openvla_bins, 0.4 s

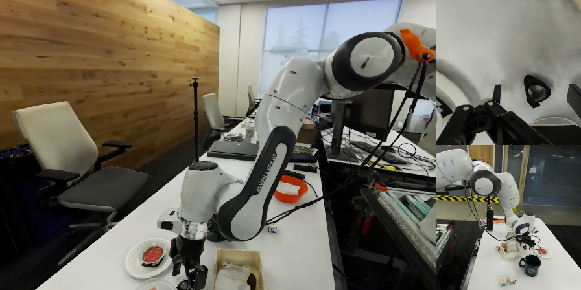R -95 380 575, -18 96 20, 63 27 -73, 76. Camera 564, 1 -94 -33

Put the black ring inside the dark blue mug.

128 128 128 128 128 127 93
